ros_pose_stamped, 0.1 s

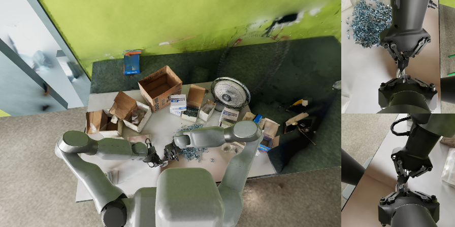R 289 36 87, -21 35 -91, 86 51 0, 2. L 270 45 72, -5 -48 -88, -93 -29 21, 1. Camera 42 9 1288, 45 -2 -89, -1 -100 1
right_pose: {position: {x: 0.2887, y: 0.0359, z: 0.0873}, orientation: {x: -0.481, y: -0.851, z: -0.104, w: 0.180}}
right_gripper: {position: 0.0021}
left_pose: {position: {x: 0.2699, y: 0.0446, z: 0.0718}, orientation: {x: 0.793, y: -0.556, z: 0.122, w: 0.218}}
left_gripper: {position: 0.0014}

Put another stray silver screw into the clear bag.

right_pose: {position: {x: 0.2889, y: 0.0361, z: 0.0823}, orientation: {x: -0.485, y: -0.850, z: -0.105, w: 0.180}}
right_gripper: {position: 0.0000}
left_pose: {position: {x: 0.2700, y: 0.0447, z: 0.0717}, orientation: {x: 0.793, y: -0.556, z: 0.122, w: 0.218}}
left_gripper: {position: 0.0000}
